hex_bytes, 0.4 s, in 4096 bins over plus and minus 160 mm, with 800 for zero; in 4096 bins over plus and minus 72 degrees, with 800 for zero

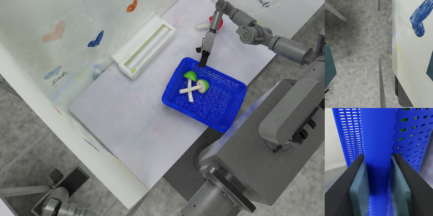R 196 1129 531, -26 48 -83, 21 87 44, 16. L -284 803 -7, -21 95 22, 70 -1 71, 82. Camera 1234, 0 96 27, 100 0 0

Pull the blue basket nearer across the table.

8007F97F67FC7F57FBA3C800800800800800800000
